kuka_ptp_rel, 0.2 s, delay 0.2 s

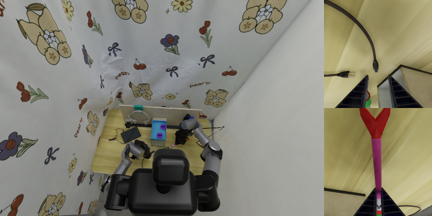R joints -64 -34 53 -54 -85 81 2, 395 -121 55, -20 23 -95, -90 -42 9, 9. L joints -12 23 -19 -117 32 87 -59, 327 98 51, 22 -29 -93, 89 44 8, 35. Camera -82 22 1413, 52 -1 -85, 2 -100 2

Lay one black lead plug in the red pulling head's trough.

R: PTP_REL {A1 -0.09, A2 0.02, A3 0.18, A4 0.15, A5 -0.12, A6 -0.03, A7 0.04}
R: GRIP(0.0)
L: PTP_REL {A1 -2.52, A2 -0.27, A3 -1.27, A4 1.95, A5 0.19, A6 1.68, A7 -3.31}
L: GRIP(34.3)
